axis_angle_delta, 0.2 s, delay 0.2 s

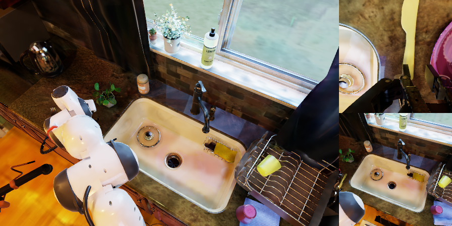R 334 634 59, 8 3 -100, -12 99 2, 29. Camera 78 -28 1074, 46 29 -84, 54 -84 0

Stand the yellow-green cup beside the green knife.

position: -0.5 -0.8 0.5; rotation: -0.90 0.42 -0.09 1.7
